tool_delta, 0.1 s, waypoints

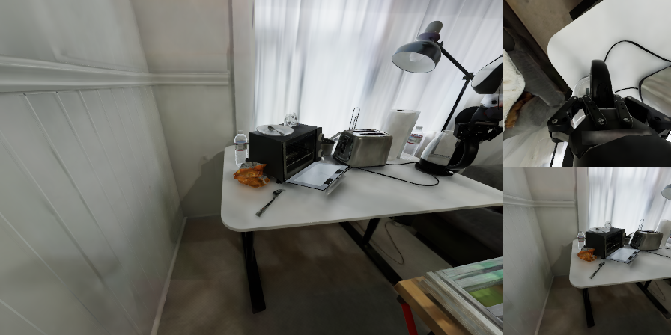R 930 245 692, 5 99 13, -94 0 35, 39. Camera 419, 0 46 89, 100 0 0

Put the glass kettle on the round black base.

R502505512499500497461
